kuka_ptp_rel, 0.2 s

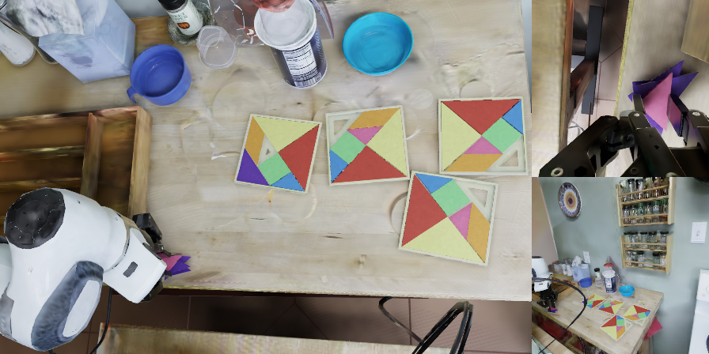R joints 146 53 -89 -166 82 126 64, 246 173 22, 0 0 -100, 99 15 0, 28. Camera 144 -205 856, 28 24 -93, 7 -97 -23

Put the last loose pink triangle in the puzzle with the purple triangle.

PTP_REL {A1 1.24, A2 0.31, A3 -2.31, A4 -0.38, A5 -1.80, A6 -0.75, A7 0.51}
GRIP(22.2)
